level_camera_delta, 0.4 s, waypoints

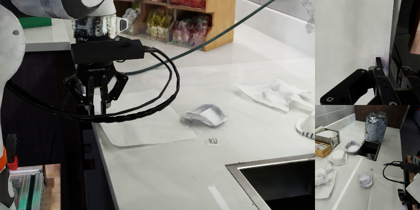R -129 377 862, -1 100 0, -95 -1 -33, 20. Camera 395, 0 38 92, 100 0 0

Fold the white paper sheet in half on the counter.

R501500497500501499480
